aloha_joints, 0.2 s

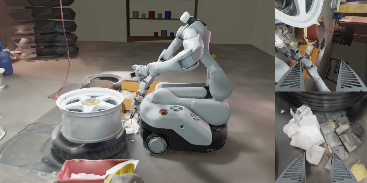R joints -18 -40 -84 -56 38 -13 17, 432 -227 46, 24 28 -93, 81 -59 3, 84. L joints 74 87 6 -137 -163 12 4, 389 0 557, 42 -84 -35, 33 -22 92, 118. Camera 109 1775 1073, 14 -93 -34, -99 -15 0
[1.290, 1.522, 0.109, -2.384, -2.843, 0.217, 0.075, 0.98, -0.312, -0.701, -1.473, -0.975, 0.657, -0.232, 0.299, 0.70]

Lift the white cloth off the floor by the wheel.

[1.291, 1.522, 0.108, -2.384, -2.843, 0.217, 0.076, 1.00, -0.300, -0.714, -1.509, -1.029, 0.592, -0.228, 0.257, 0.71]
